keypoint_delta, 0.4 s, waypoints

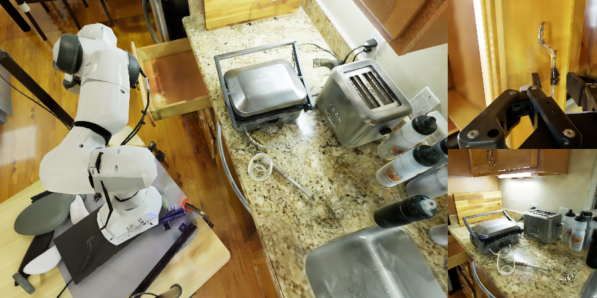R -451 987 836, 72 67 20, -64 75 -19, 32. Camera 871, 0 90 43, 100 0 0

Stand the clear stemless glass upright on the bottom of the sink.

R518345498508521488406558470
